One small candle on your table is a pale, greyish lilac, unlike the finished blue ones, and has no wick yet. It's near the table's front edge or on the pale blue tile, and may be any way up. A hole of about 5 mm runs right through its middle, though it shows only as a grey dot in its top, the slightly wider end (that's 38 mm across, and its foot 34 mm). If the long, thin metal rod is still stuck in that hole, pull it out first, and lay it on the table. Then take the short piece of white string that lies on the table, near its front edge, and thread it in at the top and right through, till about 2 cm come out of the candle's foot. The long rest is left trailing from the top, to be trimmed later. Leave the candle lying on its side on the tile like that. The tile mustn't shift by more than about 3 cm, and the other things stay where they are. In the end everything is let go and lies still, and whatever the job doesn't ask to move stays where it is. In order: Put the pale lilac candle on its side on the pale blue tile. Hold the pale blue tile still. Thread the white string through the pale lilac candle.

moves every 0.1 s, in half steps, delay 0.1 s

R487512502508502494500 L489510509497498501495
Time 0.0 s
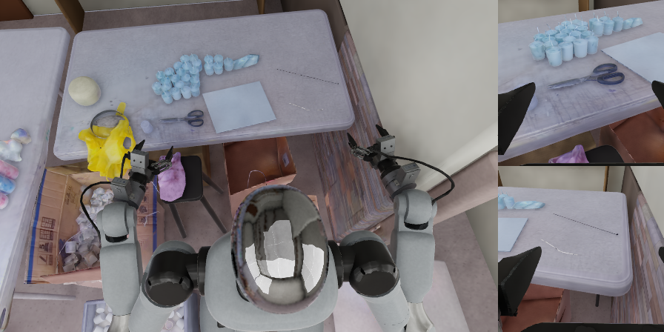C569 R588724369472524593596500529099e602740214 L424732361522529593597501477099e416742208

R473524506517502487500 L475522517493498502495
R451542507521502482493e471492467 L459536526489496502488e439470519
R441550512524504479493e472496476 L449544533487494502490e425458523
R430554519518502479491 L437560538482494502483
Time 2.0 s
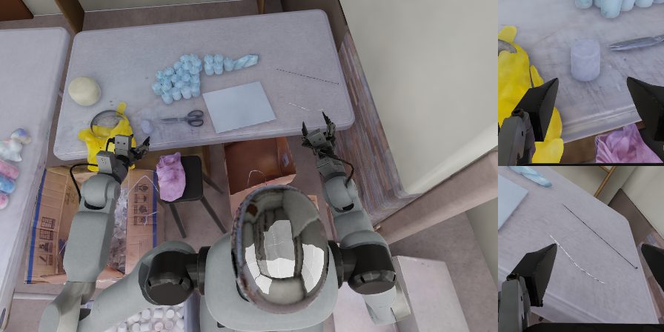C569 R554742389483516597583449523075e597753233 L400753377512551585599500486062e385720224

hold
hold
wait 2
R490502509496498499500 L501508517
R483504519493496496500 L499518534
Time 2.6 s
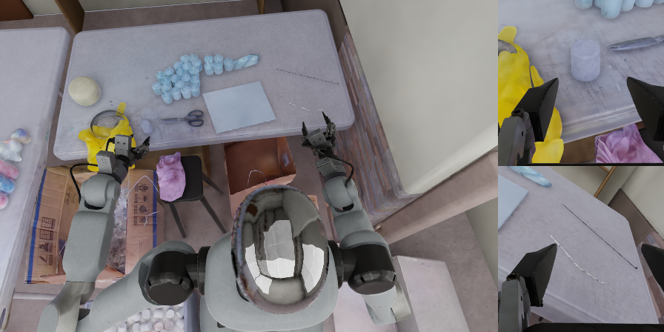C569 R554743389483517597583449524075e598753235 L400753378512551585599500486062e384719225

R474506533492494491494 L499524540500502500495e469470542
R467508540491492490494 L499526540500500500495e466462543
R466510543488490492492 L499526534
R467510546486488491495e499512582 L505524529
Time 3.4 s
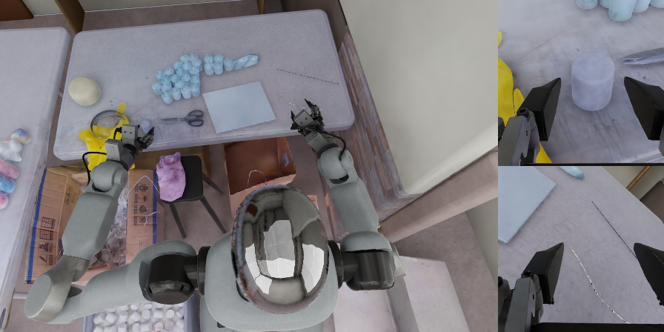C569 R542747405472536589571446545063e600756263 L400761391512550585599500486058e376714239

R478508547479482495495e455508588 L500502500500500500470
R479504550478484497500 L501502498500500500470
R481502549477484499500 L500484500500500500479
R485500544480484497500 L502472501500502500492
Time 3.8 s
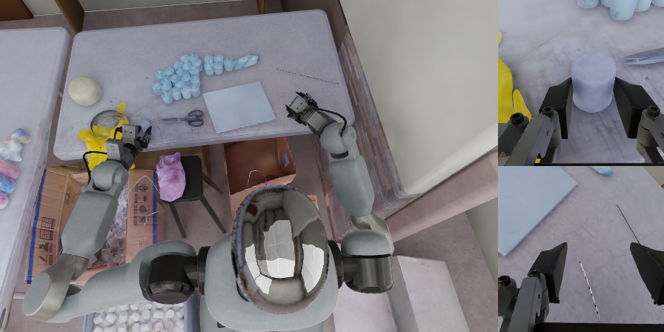C569 R536750413462551577561452562057e595756281 L400761391512551585599500486036e376713240

R491500533484490497500 L504468501502502501493e491474501
R494502525485492495500e474486559 L504476499500500500493e491474501
R487500521485492499500 L503478499
R490494522489492501500 L503480499
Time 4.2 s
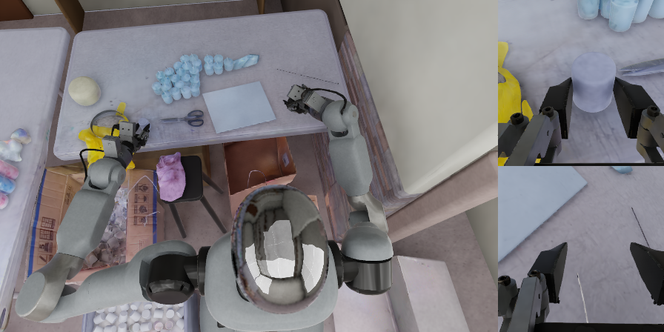C569 R534750419457561567554458573057e592752296 L400756392512551585599500486036e374709240

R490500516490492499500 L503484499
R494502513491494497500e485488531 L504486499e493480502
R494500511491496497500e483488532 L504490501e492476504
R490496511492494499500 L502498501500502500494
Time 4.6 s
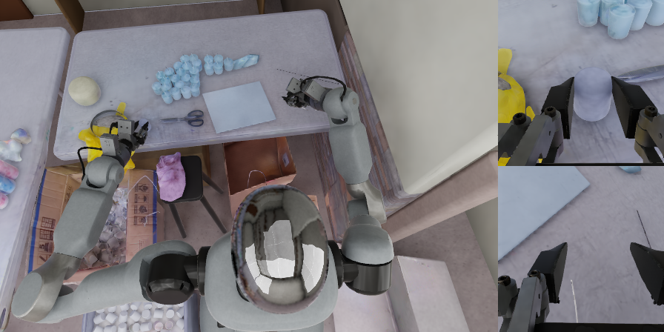C569 R533750422456566560550463578057e590748304 L400752392512550585599500486032e374707240

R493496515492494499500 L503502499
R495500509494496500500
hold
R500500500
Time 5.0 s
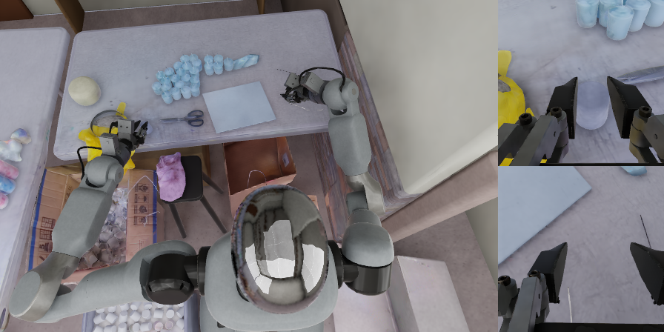C569 R531750424454569556548466581057e589745309 L400752392513550585599500485028e373705241

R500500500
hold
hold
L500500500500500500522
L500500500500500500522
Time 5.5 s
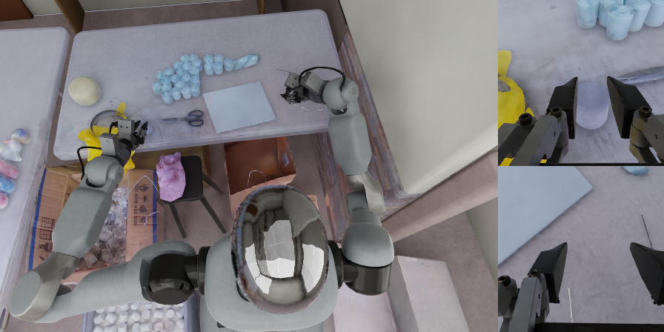C569 R531750424454569556547466581057e589745309 L400752392513551585599500485031e373705241

L500500500500500500515
hold
hold
hold
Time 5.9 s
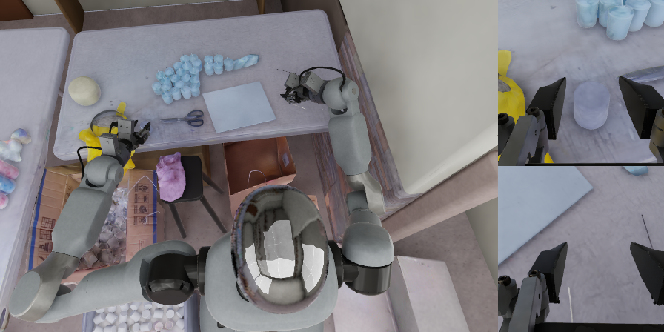C569 R531750424454569555547466581057e589745309 L400752392513551585599500485049e373705241

hold
L499518497
L499536496
L498550495
L496548494
L495528496
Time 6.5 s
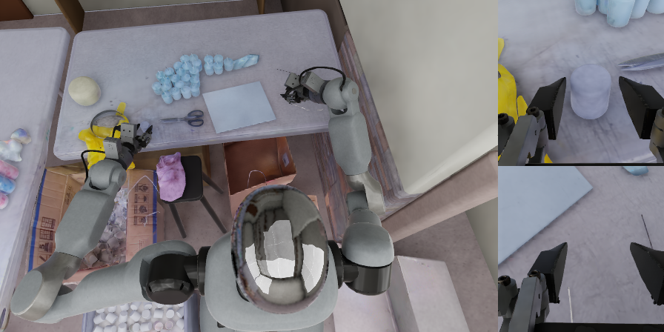C569 R531750424454569555547466581057e589745309 L401759391513550585599500485049e373706241

L496510499
hold
L499500502502498501477
L499502502500500500477
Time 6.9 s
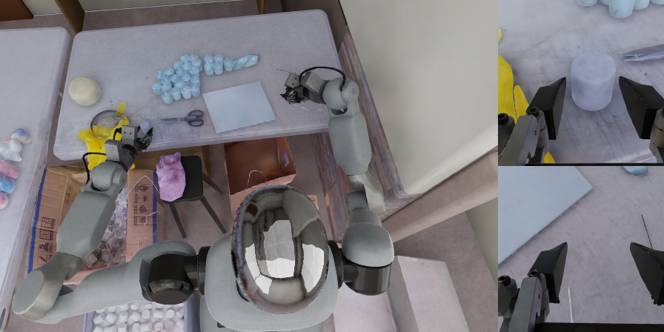C569 R531750424454569555547466581057e589745309 L400761391513550585599500485046e374707240

L503502499500500500483
L498500499500500500491
L500500500500500500491
L500500500500500500491
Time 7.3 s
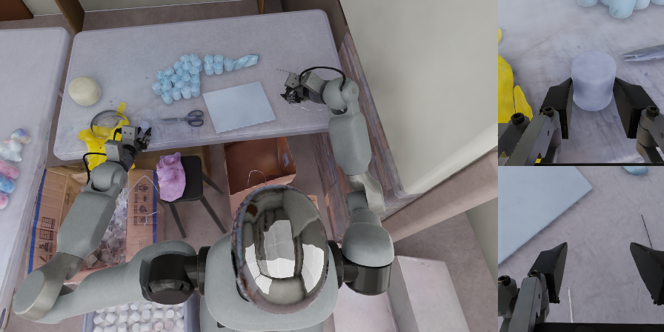C569 R531750424454569555547466581057e589745309 L400761391513550585599500485035e374707240

L500482500
L500466500
L501452503
L502454501
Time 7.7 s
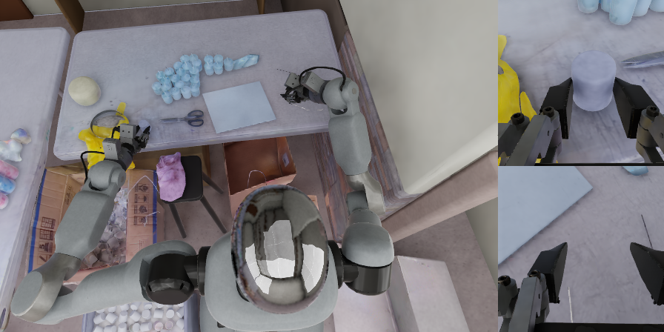C569 R531750424454569555547466581057e589745309 L400757390513551585599500485035e374706240

L502472501
L504488501
hold
hold
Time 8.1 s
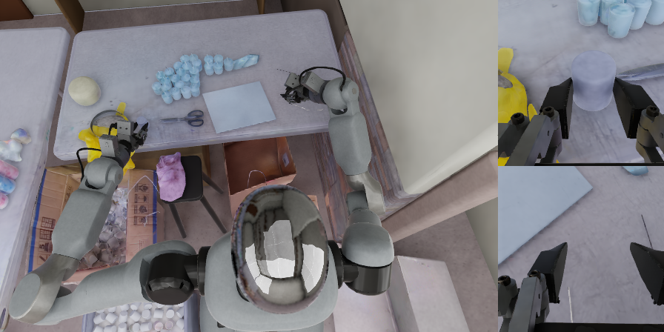C569 R531750424454569555547466581057e589744310 L400753391513550585599500485035e373706240

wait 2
R497500503494498498500 L524498504492494491490
R494498506489494494500 L545498509484486484490
R492498512482490492500 L566490516484486480490
R490500516475488492500 L572490518482486477490e496508562
R494500517473488491500 L574490519481484475490e505532567
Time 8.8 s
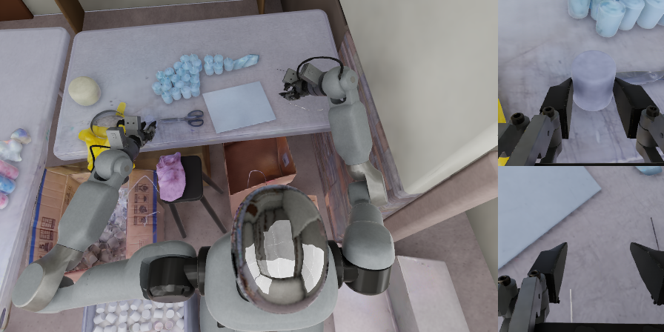C569 R530750425453576545541473587057e590737317 L409753392511559580599486497035e373708248

R495500513472488488500e518406572 L569488519481484476490
R495500509472488490500e534384567 L575488521481484475490
R508500509470490488500 L573488523483484475490e526548579
R515504505471494486500 L569488521482482477490e521524581
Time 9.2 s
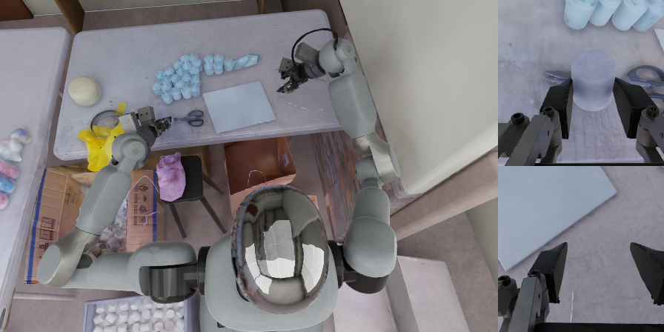C569 R527748427453585524531490595057e593718331 L423752395513569572594469513035e377719262

R511502499473496487500 L565490520481482476490
R518504498473498487500 L571492522481484475490
R520502496473500487500e480378535 L566494523481482475490e529512577
R523500495475504485500 L567496521479482474490e525498576
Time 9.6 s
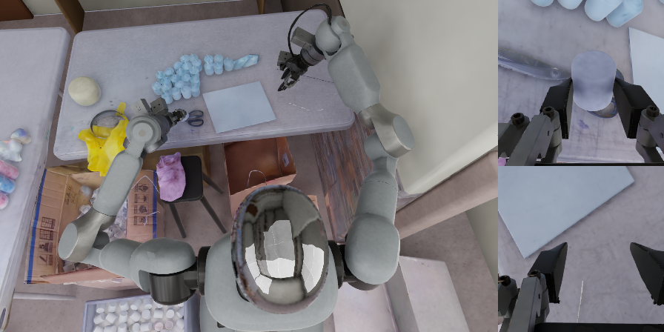C569 R527747425457590504526508596057e593694340 L438751399517576563584456530035e384725278

R531500496478508484500 L562496521481482476490
R530500491479512487500 L565500520481482476490
R535500491481516487500 L568504519479482476490e531498563
R535500489481520487500 L567506521479480476490e526488560
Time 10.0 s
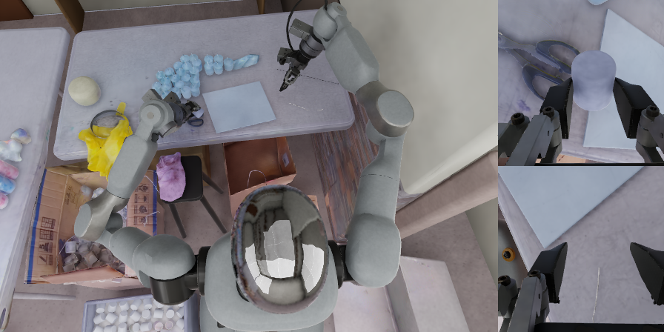C569 R529745423462592491532523592057e586675344 L451751402524581553570448548035e391727292

R537500489483522488500e465440503 L562508521479480476490
R539500492487524487500 L568510519479482474490
R542504493489526488500 L565512520479482476490e533498545
R534504486491524490500 L566512518479482476490e530492542
